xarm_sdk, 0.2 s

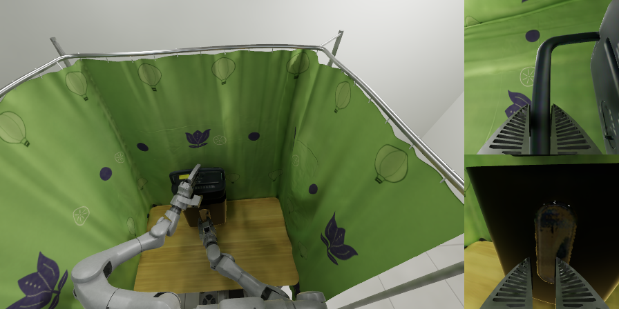R 572 185 185, 87 25 -42, 28 -96 1, 40. L 675 172 576, 89 -42 18, 20 0 -98, 35. Camera -51 27 1428, 69 -4 -72, -6 -100 -1
right.set_servo_cartesian([571.5, 185.2, 184.5, 179.0, -65.4, 17.3])
right.set_gripper_position(282)
left.set_servo_cartesian([675.1, 172.5, 575.7, -79.4, 4.8, -114.5])
left.set_gripper_position(248)

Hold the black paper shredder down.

right.set_gripper_position(286)
left.set_servo_cartesian([675.3, 171.8, 597.5, -76.7, 6.0, -114.3])
left.set_gripper_position(171)
